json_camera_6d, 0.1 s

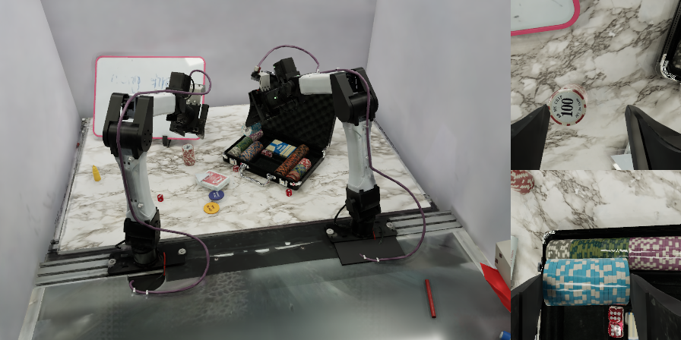R -7 -170 1466, -79 27 55, 49 -27 83, 67. L -205 -123 1427, 19 13 97, 97 15 -21, 61. Camera 928, 0 -78 -63
{"right": {"position": [-0.007, -0.170, 1.466], "rotation": [-0.368, -0.926, -0.081, 0.489, -0.267, 0.830], "gripper": 0.067}, "left": {"position": [-0.205, -0.123, 1.427], "rotation": [0.174, -0.980, 0.094, 0.967, 0.152, -0.207], "gripper": 0.061}}

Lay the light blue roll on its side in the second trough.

{"right": {"position": [0.026, -0.185, 1.494], "rotation": [-0.416, -0.868, -0.270, 0.533, -0.474, 0.701], "gripper": 0.026}, "left": {"position": [-0.221, -0.104, 1.431], "rotation": [0.148, -0.957, 0.250, 0.983, 0.115, -0.143], "gripper": 0.062}}
